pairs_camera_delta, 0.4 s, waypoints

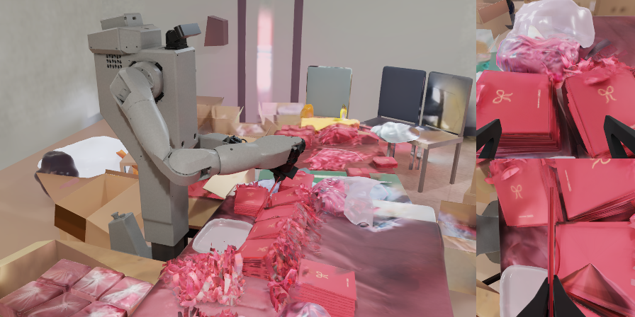R 161 89 1818, -25 62 75, 85 51 -14, 3. L 164 28 2099, 87 45 -18, -34 32 -88, 89. Camera 925, 0 -94 -34

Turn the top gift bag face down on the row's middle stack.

R: position x=+11 y=+12 z=-1 rotation rx=-0.4 ry=+0.3 rz=-0.5 grip=-2 | L: position x=-1 y=+1 z=+2
